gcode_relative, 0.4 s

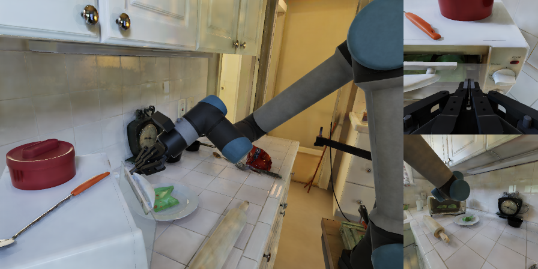R 664 -70 166, 72 39 -58, 47 -88 -1, 1. Camera 511 505 469, -3 -95 -31, -100 1 6

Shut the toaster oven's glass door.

G91 G1 X9.7 Y5.3 Z1.9 A0.0 B0.0 C0.0 S0.0
